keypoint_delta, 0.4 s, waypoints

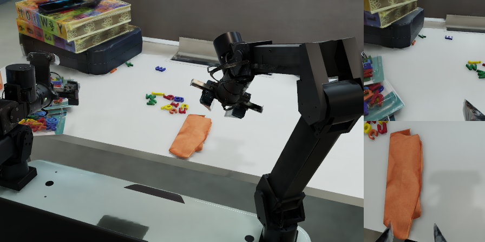R 92 546 956, -14 80 59, 93 31 -20, 35. L -309 543 1075, 26 19 95, 96 -3 -26, 88. Camera 673, 0 52 86, 100 -1 0

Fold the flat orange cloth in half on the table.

R500501499500500502509502498 L500500500
